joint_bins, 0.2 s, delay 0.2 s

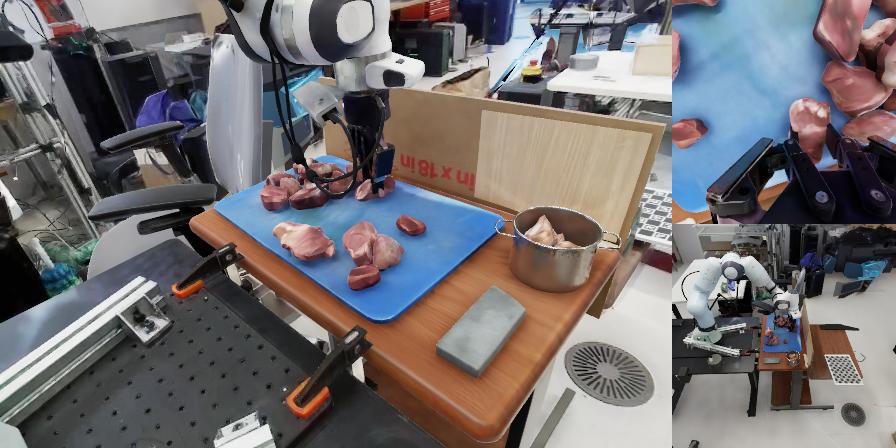R joints 11 36 -2 -111 1 148 32, 616 99 34, 1 1 -100, 39 92 1, 33. Camera 169 -349 358, 52 66 -54, 73 -67 -11

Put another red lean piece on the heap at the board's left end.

129 115 128 124 127 120 129 0
